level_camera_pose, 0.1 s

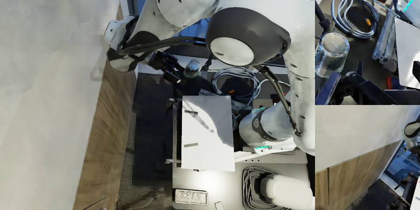R 111 741 361, 82 50 -29, -5 -44 -90, 78. Camera 838, 0 95 30, 100 0 0
R528685340582550471495456410078

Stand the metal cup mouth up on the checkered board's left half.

R528688354582542463468480407085
